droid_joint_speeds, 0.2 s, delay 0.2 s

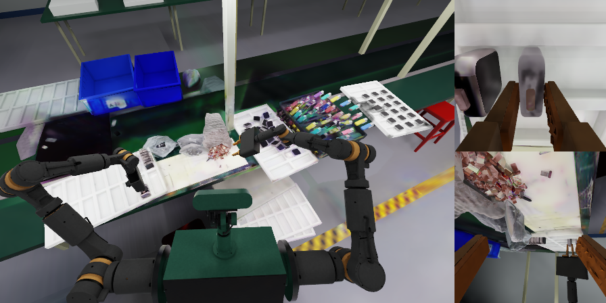R joints 53 85 110 65 37 44 70, 579 -69 154, 16 71 -69, -99 13 -10, 59. L joints -88 61 74 -115 -133 49 -152, 433 422 61, 1 1 -100, 89 46 2, 15. Camera -97 -4 1001, 62 -2 -79, -4 -100 0

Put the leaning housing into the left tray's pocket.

[0.20, 0.14, -0.25, 0.06, 0.00, -0.03, 0.58, 0.19, -0.01, 0.10, 0.11, 0.01, -0.13, -0.10, 0.13, 0.59]
